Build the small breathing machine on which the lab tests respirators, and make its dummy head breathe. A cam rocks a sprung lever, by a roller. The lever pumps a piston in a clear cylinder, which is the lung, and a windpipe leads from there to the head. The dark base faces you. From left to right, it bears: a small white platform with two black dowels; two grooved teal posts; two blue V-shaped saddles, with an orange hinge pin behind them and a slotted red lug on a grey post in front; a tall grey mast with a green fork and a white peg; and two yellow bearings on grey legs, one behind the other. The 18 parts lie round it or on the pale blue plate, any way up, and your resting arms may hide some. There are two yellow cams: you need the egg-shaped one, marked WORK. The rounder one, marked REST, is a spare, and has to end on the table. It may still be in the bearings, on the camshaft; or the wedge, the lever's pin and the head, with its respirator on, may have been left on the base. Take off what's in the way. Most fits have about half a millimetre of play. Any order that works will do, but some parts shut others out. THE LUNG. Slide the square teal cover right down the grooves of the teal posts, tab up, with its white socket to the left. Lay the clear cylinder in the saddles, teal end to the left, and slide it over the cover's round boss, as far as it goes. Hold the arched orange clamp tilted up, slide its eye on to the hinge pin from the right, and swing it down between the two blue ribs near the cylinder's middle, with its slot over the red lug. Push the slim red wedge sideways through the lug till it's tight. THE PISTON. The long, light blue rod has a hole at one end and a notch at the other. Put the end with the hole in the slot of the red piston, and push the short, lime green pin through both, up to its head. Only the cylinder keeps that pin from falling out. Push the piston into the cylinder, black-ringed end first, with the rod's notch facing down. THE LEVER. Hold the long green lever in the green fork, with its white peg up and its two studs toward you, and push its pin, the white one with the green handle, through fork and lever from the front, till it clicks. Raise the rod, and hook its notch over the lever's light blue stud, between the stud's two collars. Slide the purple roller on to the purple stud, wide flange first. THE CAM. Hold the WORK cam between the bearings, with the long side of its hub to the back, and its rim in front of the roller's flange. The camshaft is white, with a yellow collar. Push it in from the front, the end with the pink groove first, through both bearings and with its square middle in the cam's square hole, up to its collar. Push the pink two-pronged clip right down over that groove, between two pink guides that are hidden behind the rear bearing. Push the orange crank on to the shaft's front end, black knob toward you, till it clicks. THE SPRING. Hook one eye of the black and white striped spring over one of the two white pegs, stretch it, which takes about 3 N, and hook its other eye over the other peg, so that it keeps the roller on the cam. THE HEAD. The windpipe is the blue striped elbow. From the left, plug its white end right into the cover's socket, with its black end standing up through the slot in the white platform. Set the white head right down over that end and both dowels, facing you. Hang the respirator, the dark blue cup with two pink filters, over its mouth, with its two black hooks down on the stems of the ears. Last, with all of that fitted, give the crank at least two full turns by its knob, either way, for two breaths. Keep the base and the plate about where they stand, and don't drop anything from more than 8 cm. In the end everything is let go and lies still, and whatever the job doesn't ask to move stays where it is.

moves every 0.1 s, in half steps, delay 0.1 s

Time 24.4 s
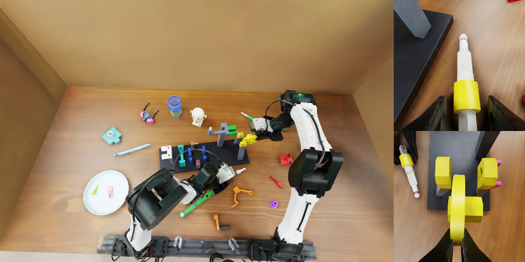C561 R563691349452587495487499599009 L535722316574557535542500409040

R555554528487524506491 L443434499501490504500
R544558524483526508491 L457410526506484498500
R536550523483528508491 L464402539508482497500
R533546522485528510491 L468406543506478498500
R524542517486522508491 L482418545509480495500
